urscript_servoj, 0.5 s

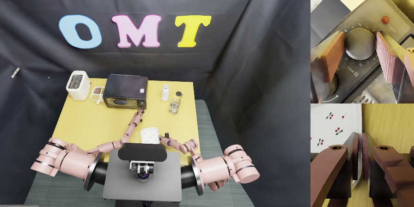R joints -106 99 67 -118 -2 62 26, 301 -81 32, 50 41 -76, 19 -91 -37, 4. L joints -91 -110 132 -62 101 41 27, 524 78 81, 92 -28 -26, 2 71 -70, 34. Camera -145 -34 1276, 52 0 -85, 3 -100 2
servoj([-1.8474, 1.7337, 1.1618, -2.0579, -0.0292, 1.0742, 0.4610]) # right
rq_move(244) # right
servoj([-1.5814, -1.9129, 2.3104, -1.0812, 1.7690, 0.7183, 0.4724]) # left
rq_move(147) # left

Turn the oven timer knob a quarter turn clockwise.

rq_move(255) # right
servoj([-1.6910, -2.1238, 2.3794, -0.9059, 1.5196, 1.0765, 1.3556]) # left
rq_move(179) # left
